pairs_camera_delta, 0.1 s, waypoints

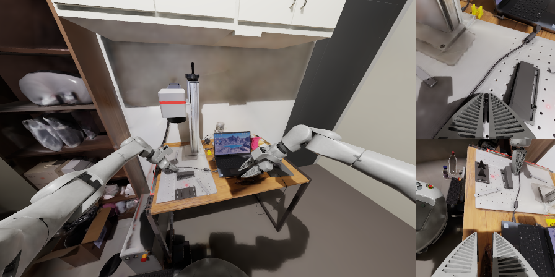R 190 192 661, -55 61 57, -16 -75 65, 27. L -226 221 859, 43 55 71, 61 40 -68, 7. Base. Camera 657, 0 -87 -50

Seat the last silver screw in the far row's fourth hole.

R: position x=+0 y=+0 z=+1 rotation rx=+0.0 ry=+0.5 rz=+0.3 grip=-1 | L: position x=+0 y=+0 z=+0 rotation rx=+0.1 ry=+0.1 rz=+0.0 grip=+13 | base forward=+0 left=+0 turn_left=+0.0
